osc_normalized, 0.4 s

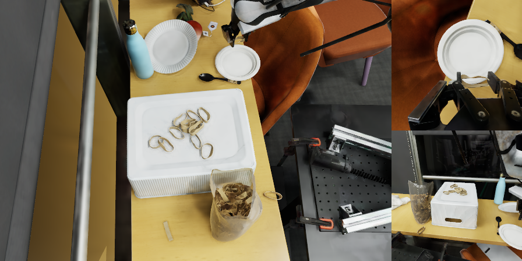R 543 -468 106, -1 1 -100, 86 51 0, 52. Camera 640 332 985, 4 -44 -90, -100 -6 -1

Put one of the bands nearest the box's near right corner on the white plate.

[-0.001, 0.001, -0.258, 0.000, 0.000, 0.000, 0.74]
